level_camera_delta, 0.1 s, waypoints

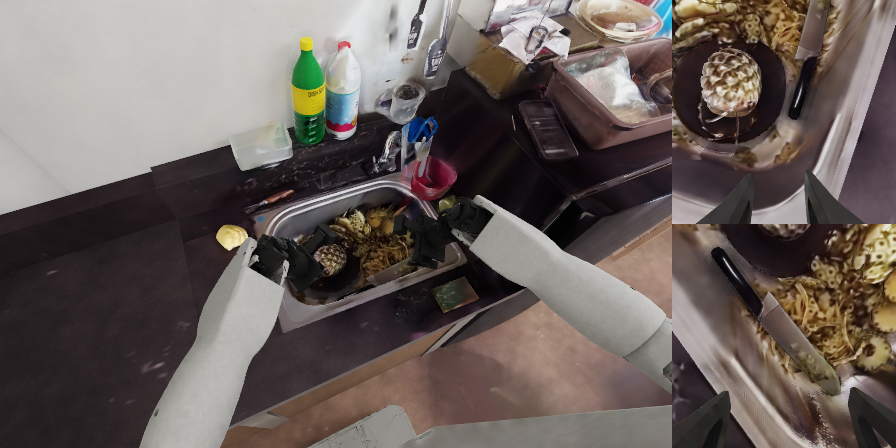R 199 755 402, -36 92 13, 21 -5 98, 73. L -50 722 330, 37 89 27, 65 -4 -76, 32. Base. Head -24 58. Camera 831, 0 84 54, 100 0 0

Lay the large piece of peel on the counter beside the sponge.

R469518567509539518501 L406484457516473488501 B500500500
